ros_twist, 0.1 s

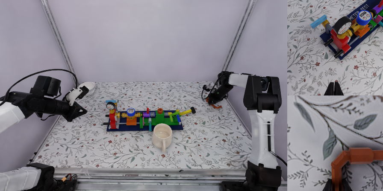R 516 -430 16, 26 14 -96, 48 -88 0, 11. L 255 292 206, 52 -43 -74, -64 -77 -1, 0. Camera -173 6 660, 77 2 -64, 1 -100 -2

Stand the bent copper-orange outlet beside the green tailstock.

right_twist: {linear: {x: -0.009, y: 0.047, z: 0.131}, angular: {x: 0.26, y: -0.15, z: -0.23}}
right_gripper: {position: 0.000}
left_twist: {linear: {x: 0.000, y: 0.000, z: 0.000}, angular: {x: 0.00, y: 0.00, z: 0.00}}
left_gripper: {position: 0.000}
